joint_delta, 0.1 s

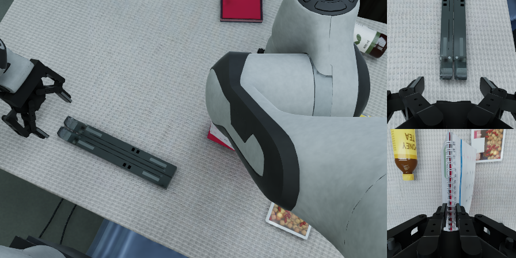R joints 8 1 17 -135 0 137 72, 457 -41 193, 0 1 -100, -100 4 0, 13. L joints 15 7 17 -153 -38 138 112, 313 378 59, -1 -45 -89, -100 3 0, 85. Camera 128 -34 885, 32 14 -94, 41 -91 0

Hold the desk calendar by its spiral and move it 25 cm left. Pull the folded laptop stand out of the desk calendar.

R516519514524489493538487 L507470513501537475477499
